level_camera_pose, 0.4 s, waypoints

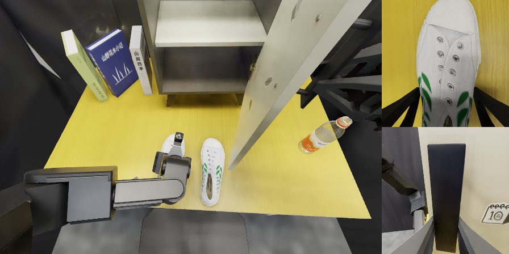R 171 158 165, -99 0 17, 17 0 99, 28. L -68 602 193, -18 91 38, 97 23 -11, 73. Base. Camera 651, 1 87 50, 100 -1 0
R543540291401500517517500599028 L483650298482591538597523489073 B500500500

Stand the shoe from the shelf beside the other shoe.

R543540291401499517517500599000 L484651297482591537597523489032
